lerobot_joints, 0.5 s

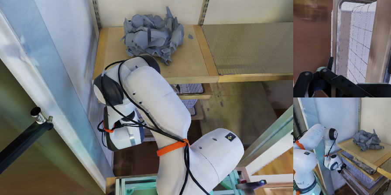R joints 32 67 0 -123 23 211 100, 460 192 -376, 37 0 -93, 93 -1 37, 88. Camera -155 154 704, 60 -6 -80, -10 -100 0
{"j1.pos": 31.8, "j2.pos": 67.2, "j3.pos": 0.1, "j4.pos": -123.3, "j5.pos": 23.1, "j6.pos": 211.3, "j7.pos": 99.9, "grip.pos": 100}

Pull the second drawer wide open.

{"j1.pos": 31.2, "j2.pos": 61.1, "j3.pos": 2.8, "j4.pos": -131.1, "j5.pos": 23.4, "j6.pos": 202.6, "j7.pos": 100.6, "grip.pos": 100}
